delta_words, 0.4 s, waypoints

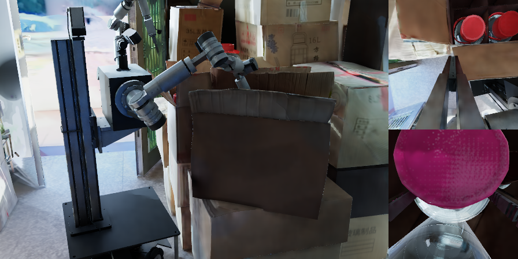R 318 580 1569, 47 88 7, 17 -2 -98, 92. L -202 301 2093, 26 96 4, 12 0 -99, 0. Camera 1395, 0 34 94, 100 0 0

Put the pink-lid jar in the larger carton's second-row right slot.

R left 22 up 155 near 7 tipaway 1 tipright 2 close 40 L right 2 down 1 near 2 tipaway 0
